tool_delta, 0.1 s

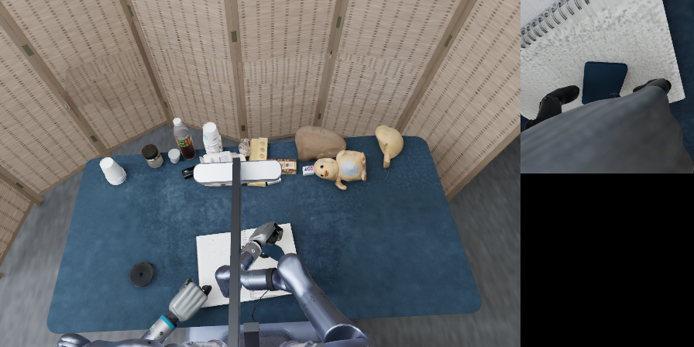R 22 1228 398, 32 94 -12, 36 0 93, 65, tips 15 76 131, 17 129 151, -9 77 98, -18 85 79, -40 99 85. L -232 1217 229, 9 89 44, 71 -37 60, 39, tips -18 88 112, -3 123 140, 9 86 83, 29 82 79, 45 94 67. Camera 1269, -2 87 50, 100 2 0

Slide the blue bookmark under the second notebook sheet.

R503499506500500500499 L500500500500500500501
